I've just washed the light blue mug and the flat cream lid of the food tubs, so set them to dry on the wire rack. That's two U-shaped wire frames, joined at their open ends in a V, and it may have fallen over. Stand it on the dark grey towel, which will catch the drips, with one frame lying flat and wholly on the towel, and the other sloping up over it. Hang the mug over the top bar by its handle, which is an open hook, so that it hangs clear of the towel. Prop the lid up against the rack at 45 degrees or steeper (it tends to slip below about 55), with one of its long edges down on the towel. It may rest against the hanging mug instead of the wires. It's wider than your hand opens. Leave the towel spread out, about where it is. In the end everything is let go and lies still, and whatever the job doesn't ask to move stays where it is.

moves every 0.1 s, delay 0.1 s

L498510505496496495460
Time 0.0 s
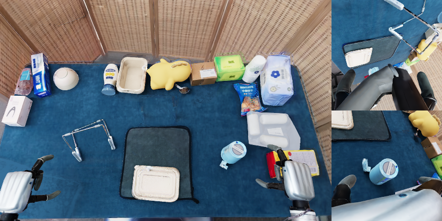C568 R587668269450571549529460587105e615601190 L415667260565564541480462590101e375600190

L495519510491493490460
L495524513489491488462
L495524513490491489482
L496524512490491488492
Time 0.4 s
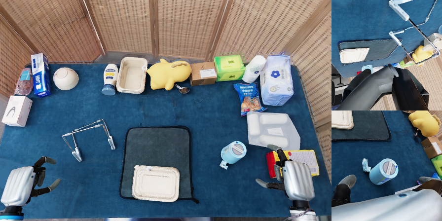C568 R587668269450571549529460587105e615601190 L412675265569559541465478591039e375602193

L496524513489492488500
L495524513489492488500
L495524513490492489500
L494524513490491489500
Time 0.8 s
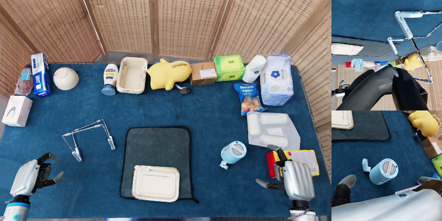C568 R587668269450571549529460587105e615601190 L410685269574553541452499588039e375603198

L495524513489491488500
L496522512490492489500
L497518510492494491500
L497515508494495493500
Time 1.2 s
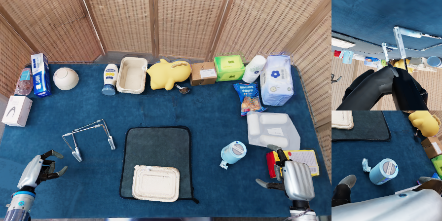C568 R587668269450571549529460587105e615601190 L408693274577547543443519580039e376604203

L498509505496497496500
L499507504497498497500
L499507505497497496500
L498507505497497496500
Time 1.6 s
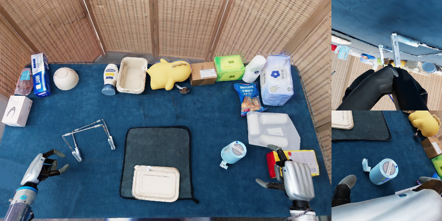C568 R587668269450571549529460587105e615601190 L407697276577545544441526576039e377604205

L500507504497498497500
L499506504497498497500
L499506504497498497500
L499506504497498497500
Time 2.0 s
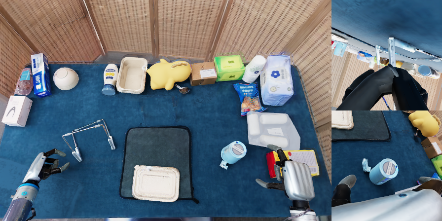C568 R587668269450571549529460587105e615601190 L407699277578544545440532573039e377604207

L499503503
hold
hold
hold
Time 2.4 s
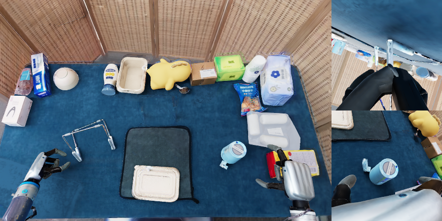C568 R587668269450571549529460587105e615601190 L406700278578543545440534572039e378604208

L506504506
L511507509
L514508510
L508505506
L506504505
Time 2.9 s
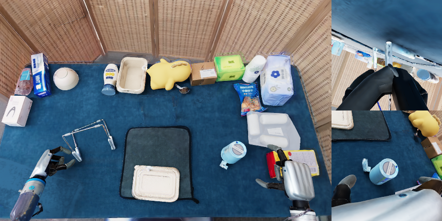C568 R587668269450571549529460587105e615601190 L410703281578543545440534572039e379607211

L506504505
L507503505
L506503504
L505502504
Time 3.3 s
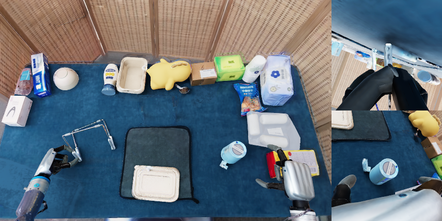C568 R587668269450571549529460587105e615601190 L413704282578543545440534572039e381609213

L505503504
L505503504
L504502502501499500463
L502500501501499500463
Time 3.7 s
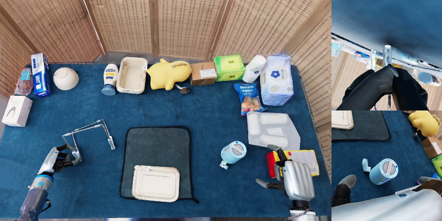C568 R587668269450571549529460587105e615601190 L415705283578543545440534572012e381611214

L500500500500500500492
hold
hold
hold
